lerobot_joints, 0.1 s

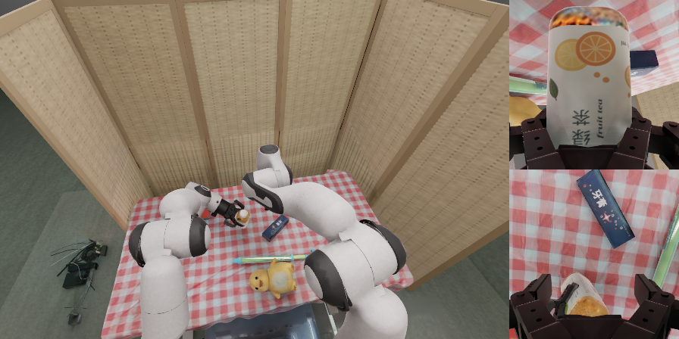R joints 28 12 -9 -109 4 122 49, 577 -44 258, 1 3 -100, -98 -22 -2, 76. L joints 1 41 -1 -98 -56 100 -69, 575 56 112, -29 -83 -48, 87 -44 22, 52. Camera -47 25 1131, 69 -3 -72, -5 -100 -1
{"right_j1.pos": 27.7, "right_j2.pos": 12.2, "right_j3.pos": -9.1, "right_j4.pos": -108.8, "right_j5.pos": 4.0, "right_j6.pos": 122.2, "right_j7.pos": 49.0, "right_grip.pos": 89, "left_j1.pos": 0.8, "left_j2.pos": 41.1, "left_j3.pos": -0.6, "left_j4.pos": -97.7, "left_j5.pos": -56.5, "left_j6.pos": 99.8, "left_j7.pos": -69.4, "left_grip.pos": 61}

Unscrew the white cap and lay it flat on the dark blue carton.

{"right_j1.pos": 30.6, "right_j2.pos": 13.5, "right_j3.pos": -8.5, "right_j4.pos": -105.8, "right_j5.pos": 2.1, "right_j6.pos": 118.9, "right_j7.pos": 61.1, "right_grip.pos": 89, "left_j1.pos": 1.9, "left_j2.pos": 40.2, "left_j3.pos": -1.6, "left_j4.pos": -100.9, "left_j5.pos": -62.1, "left_j6.pos": 99.4, "left_j7.pos": -73.3, "left_grip.pos": 14}
